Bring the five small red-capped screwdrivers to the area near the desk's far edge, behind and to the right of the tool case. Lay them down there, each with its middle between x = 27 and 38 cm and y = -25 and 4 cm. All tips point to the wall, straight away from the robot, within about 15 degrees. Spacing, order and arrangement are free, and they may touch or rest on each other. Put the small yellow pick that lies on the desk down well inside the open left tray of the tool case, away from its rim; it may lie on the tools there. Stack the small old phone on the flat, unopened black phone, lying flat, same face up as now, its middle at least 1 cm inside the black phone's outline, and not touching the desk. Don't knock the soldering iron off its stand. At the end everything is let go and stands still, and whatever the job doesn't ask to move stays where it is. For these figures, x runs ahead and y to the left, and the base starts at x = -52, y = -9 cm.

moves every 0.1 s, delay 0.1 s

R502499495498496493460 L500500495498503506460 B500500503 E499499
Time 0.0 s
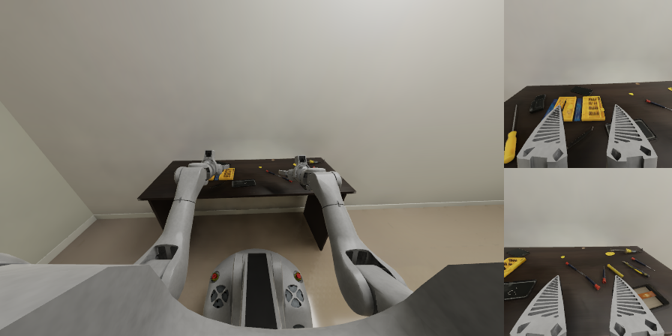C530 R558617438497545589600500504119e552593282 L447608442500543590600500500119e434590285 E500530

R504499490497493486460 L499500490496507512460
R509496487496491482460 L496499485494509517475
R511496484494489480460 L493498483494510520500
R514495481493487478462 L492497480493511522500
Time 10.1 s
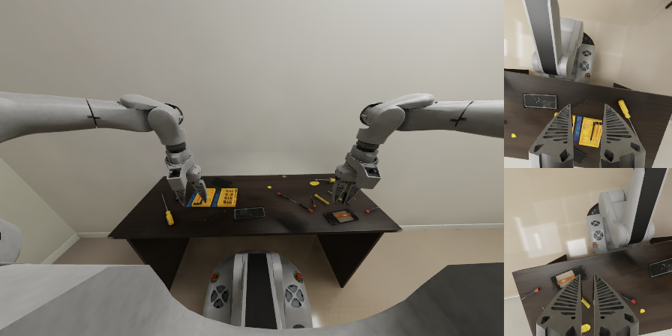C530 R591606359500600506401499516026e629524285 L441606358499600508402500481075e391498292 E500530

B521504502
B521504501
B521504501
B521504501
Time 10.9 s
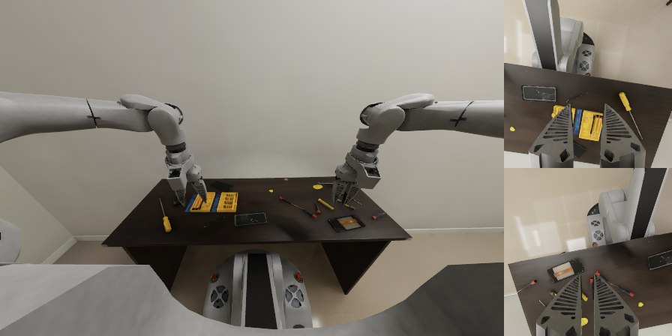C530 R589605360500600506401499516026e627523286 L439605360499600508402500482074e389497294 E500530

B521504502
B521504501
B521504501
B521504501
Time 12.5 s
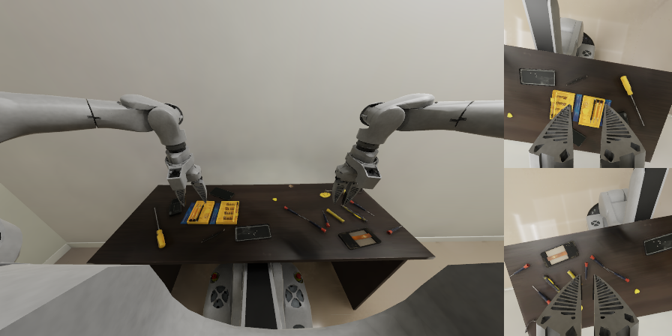C530 R591606361500600506401499516026e630523287 L441606360499600508402500481074e392498294 E500530

B521504502
B521504502
B521504501
B521504501
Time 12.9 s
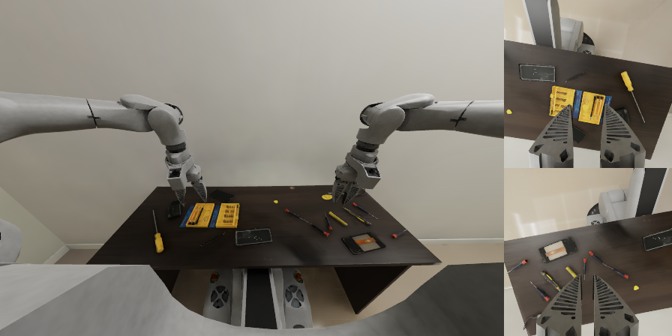C530 R590606361500600506401499517026e628524287 L441606361499600508402500482074e390498296 E500530

B521505501
B521505501
B521505501
B521505502
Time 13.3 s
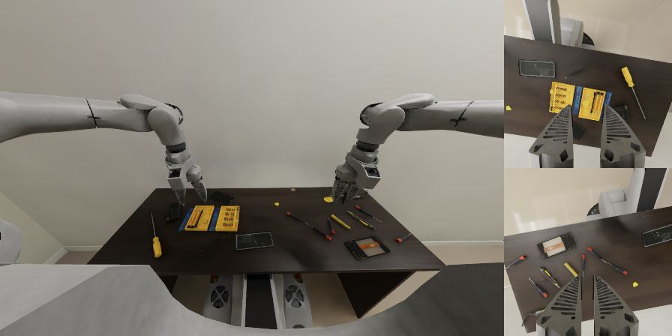C530 R591604364500600506401499516026e629522290 L441605363499600508402500481074e391496297 E500530

B521504502
B521504501
B521504501
B521504501
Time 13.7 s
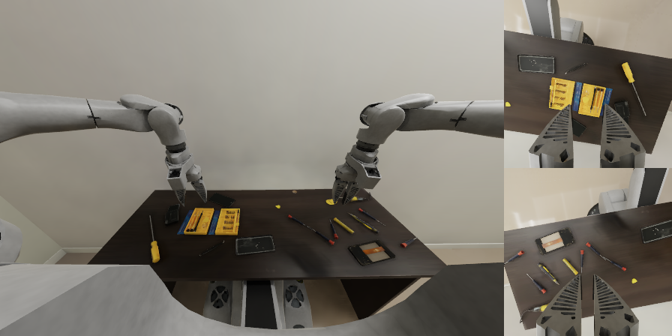C531 R590606362500600506401499515026e629524288 L441606360499600508402500481074e391498294 E500530

B521504501
B516504501
B511503501
B506503501
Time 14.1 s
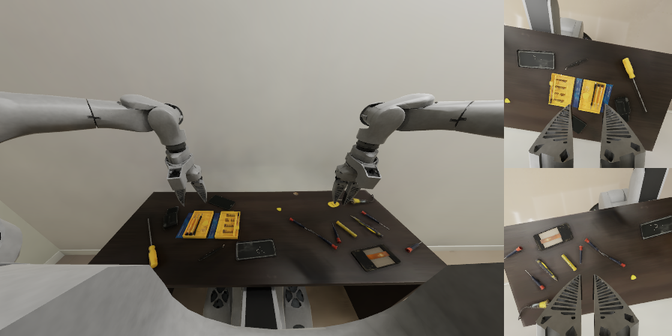C530 R591603364500600506401499515026e630521289 L442604362499600508402500481074e392495296 E500530

hold
hold
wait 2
R501507498 L492504502499499500500
R502514495501501499500 L485508504499497500500
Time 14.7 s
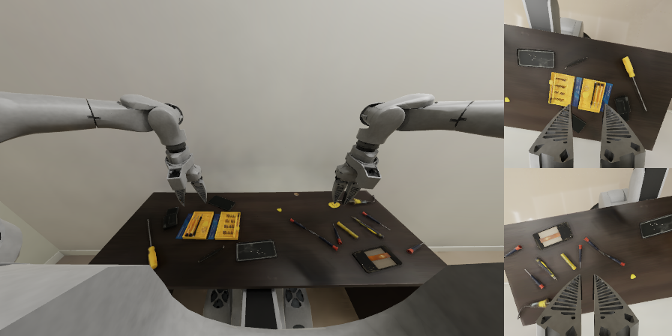C530 R592604363501600506401500515026e631522288 L441604362499600508402500480074e392496296 E500530

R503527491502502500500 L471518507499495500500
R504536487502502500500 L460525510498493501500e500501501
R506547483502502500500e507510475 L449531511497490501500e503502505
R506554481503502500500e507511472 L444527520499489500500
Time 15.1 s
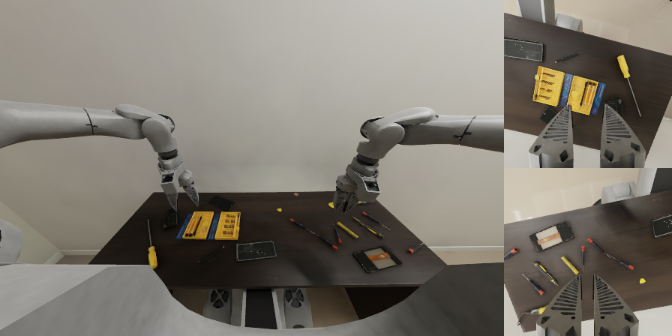C530 R595620357503600507402502518026e633526282 L426614365498600505405499470074e392498297 E500530

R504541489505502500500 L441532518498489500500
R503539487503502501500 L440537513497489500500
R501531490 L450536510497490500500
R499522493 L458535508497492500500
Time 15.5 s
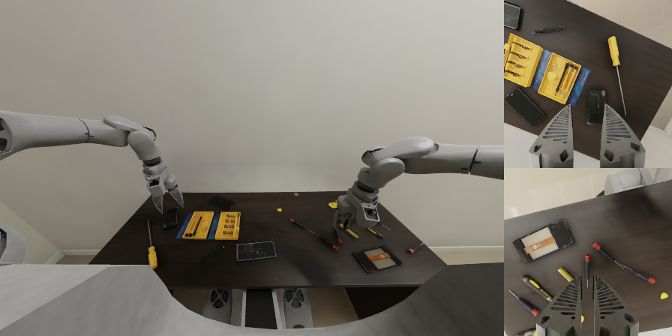C530 R598634354504599513402501520026e634529274 L403626372498600502411500455074e395503302 E500530

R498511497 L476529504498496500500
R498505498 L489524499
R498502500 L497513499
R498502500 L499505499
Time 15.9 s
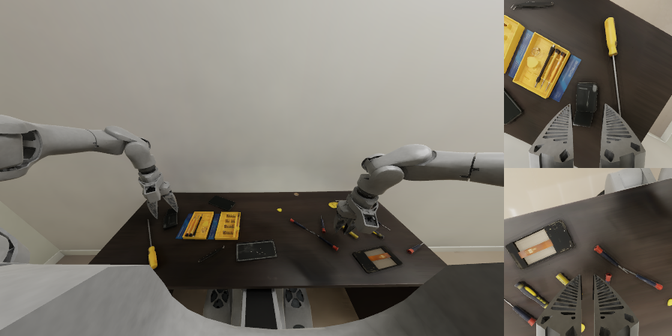C530 R598637353504599512402501520026e634530274 L397635374498600501412499452074e399507307 E500530

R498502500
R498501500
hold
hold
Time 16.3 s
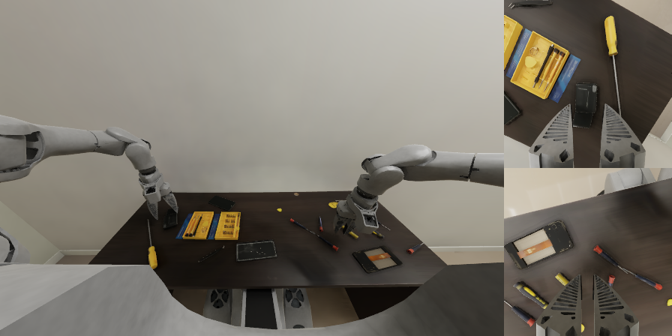C530 R598637353503599513402501520026e634530275 L397635374498600501412499452074e399508308 E500530

R495500505500501500500 L500507500500502501500
R491499510 L502513501500504500500
R484497518499503500500 L503517500500503500500
R480495525499505499500 L502518499499502500500
R479495529500505498500 L501514500
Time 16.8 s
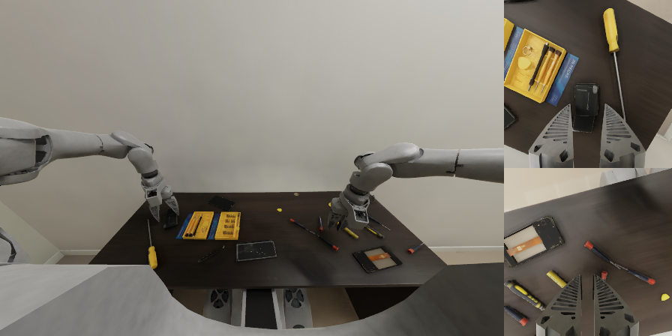C530 R591636360503599512403500524026e632529282 L397641374498600501410499456074e400510310 E500530

R479496529500504499500 L500510499
R486502520500503499500 L500505499500501500473
R493506511 L500502500500500500473
R498504503e496495509 L500500500500500500490
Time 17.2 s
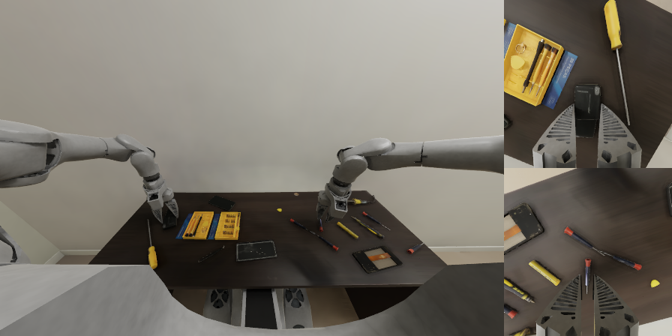C530 R584637368504599513404501528026e628528291 L397644374498600501410499456057e402512311 E500530

Re498494505 L500500499500500500492
R498495506 L500501499500500500492
R498497503 L500501500500500500492
R498498501
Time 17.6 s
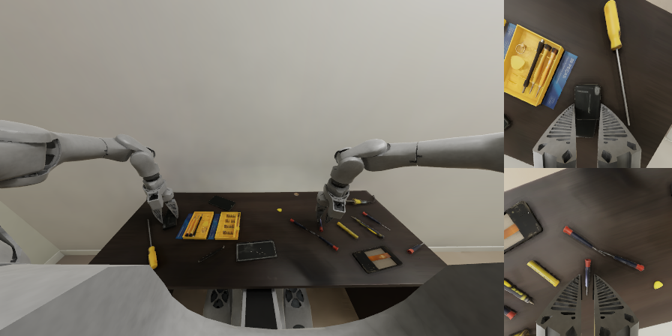C530 R585638368505599512404501528026e628527293 L397644374498600501410499456057e401512311 E500530

R499498501
L500493500
L500485500
L501472500
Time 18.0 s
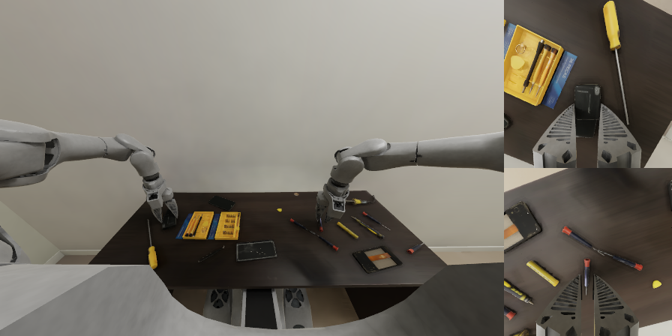C530 R584637368505599512404501528026e628527293 L397641374498600501410498456057e401510310 E500530

L501464500
L501469501
L501477501
Re499494502 L500488500
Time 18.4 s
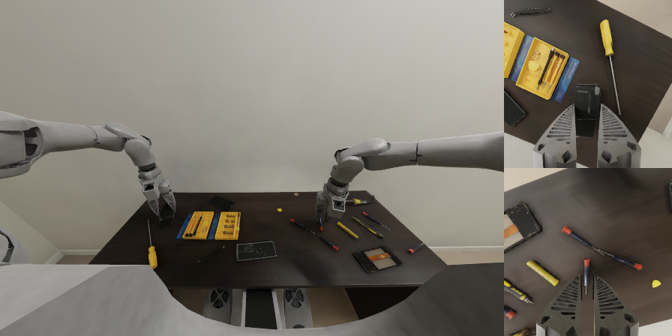C530 R584637368505599512404501528026e628527293 L397630374498600501410498456057e399506308 E500530

Re499494502 L500496500
R498497505
hold
R500502498
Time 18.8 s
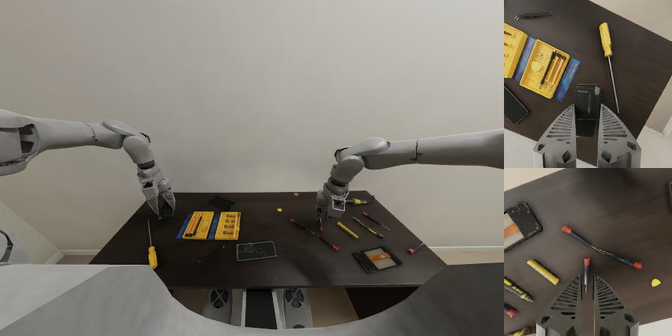C530 R584637369505599513404501528026e628526294 L397629374498600501410499457057e399505307 E500530

R500502498
hold
hold
hold
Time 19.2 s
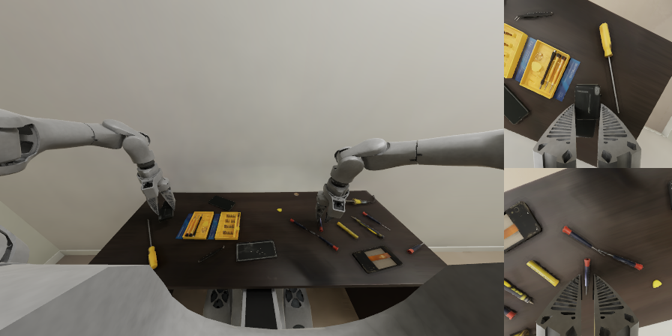C530 R584637368505599512404501529026e628526293 L397629374498600501410499456057e399505307 E500530

hold
R500505500500502500500 L507499503500497500490
R500510499 L514499507500495500490
R500513497499502500500 L527499514500491501490
R502514498 L536500518500487501490
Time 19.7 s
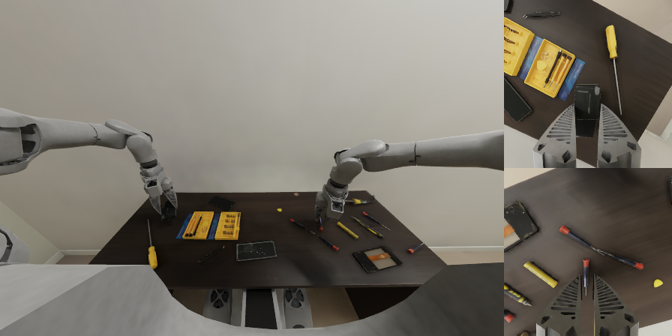C530 R584640368505599512405501531026e627526294 L403629376498600500414498449057e401504309 E500530

R502512499 L548499524501483500490
R502510499 L556500527501480501490
R502506499500500499480 L562500529500479501490
R503503499500500499480 L565500529500478500490
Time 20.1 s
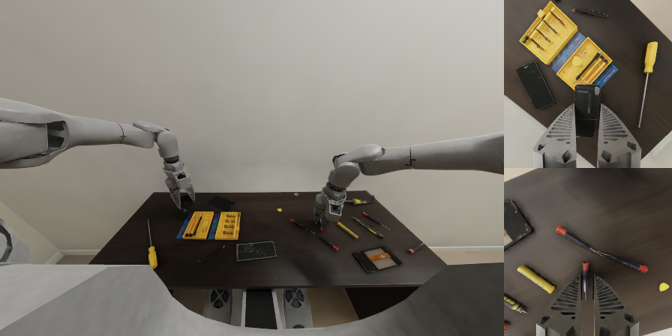C530 R584643368504599512405501532012e627527295 L425628387498600500432499427057e409504315 E500530

R503502499500500500495 L563501528500479501490
R503502499 L560502527500479501490e551500526
R503502499 L552502522500482501490e549500522
R503502499 L543498523501486501490
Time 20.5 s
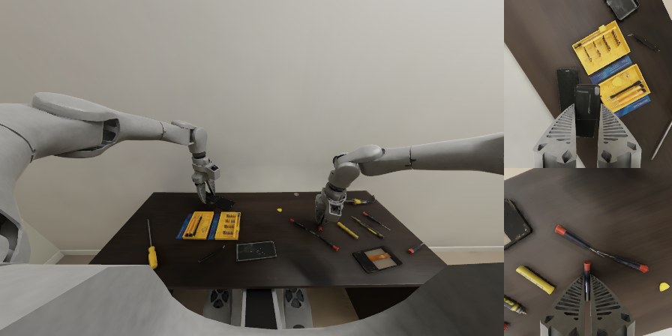C530 R584643368504599512405500532009e627527295 L448628397498600499457498410057e424505324 E500530

R503502499 L532499516501491500490
R502502499 L520502508500494501490
R502495499e501493500 L510501503500496501490
R502488499e501491499 L505501501e511496502
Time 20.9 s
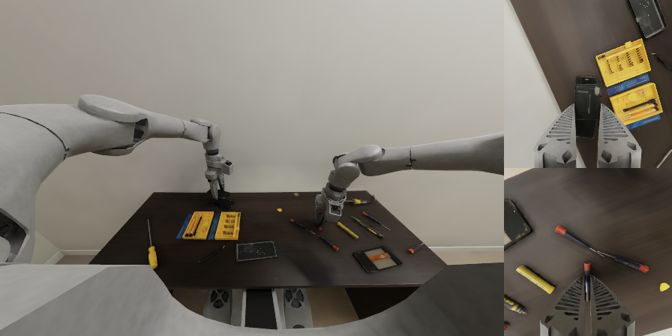C530 R585643368505599512405501532009e627526294 L457627402498600499466499406057e434505328 E500530

R499476501 L502501500e510495501
R500469501 L503497505
R501473501 L502498504
R501479501 L501500502
